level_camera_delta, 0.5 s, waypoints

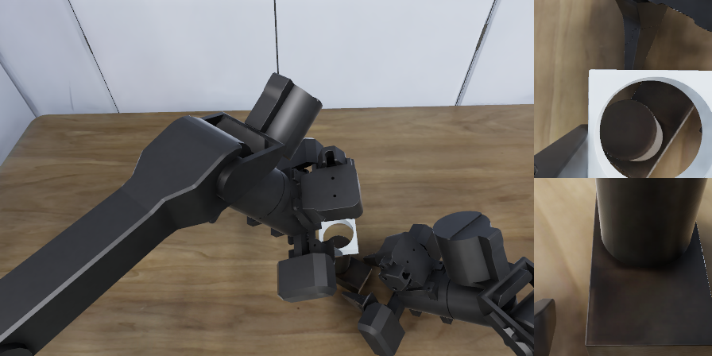R 106 540 268, -67 58 47, 58 1 81, 66. L 56 419 272, 57 81 17, -1 21 -98, 42. Camera 556, -5 75 66, 100 6 0

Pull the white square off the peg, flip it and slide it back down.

R540450480491530514499 L490480470503460426458
